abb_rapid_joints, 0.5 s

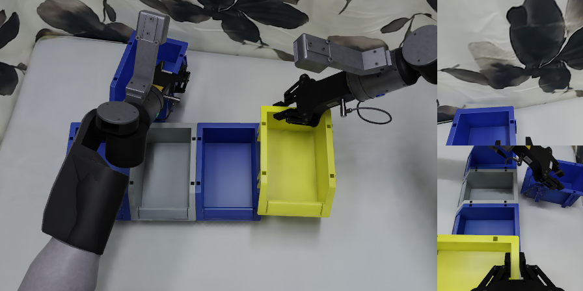R joints 53 33 -50 -72 16 23 73, 494 -43 163, 0 72 -69, 100 -3 -2, 11. L joints -22 19 23 -89 -29 47 8, 610 158 113, 79 -19 -59, -26 -97 -3, 37. Camera 147 63 850, 38 0 -93, 1 -100 0
T_ROB_R: MoveAbsJ [53.2,33.5,-50.5,-71.9,15.6,23.2,72.6], vmax, fine, tool0;
T_ROB_R: g_MoveTo 11.3;
T_ROB_L: MoveAbsJ [-22.1,19.3,23.2,-88.7,-29.1,47.2,8.0], vmax, fine, tool0;
T_ROB_L: g_MoveTo 37.4;

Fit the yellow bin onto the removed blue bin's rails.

T_ROB_R: MoveAbsJ [58.3,35.5,-56.8,-68.2,19.7,19.9,73.3], vmax, fine, tool0;
T_ROB_R: g_MoveTo 0.0;
T_ROB_L: g_MoveTo 37.7;
